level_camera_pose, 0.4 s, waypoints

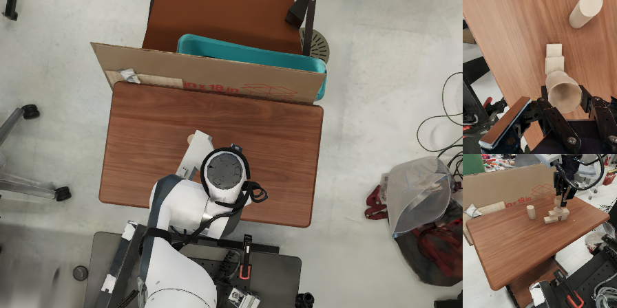R -18 1238 11, -1 100 1, 42 0 91, 47. Camera 1333, 0 100 5, 100 0 0
R496809253499600501542500591047

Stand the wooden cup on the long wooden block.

R496809252500600500542500591007
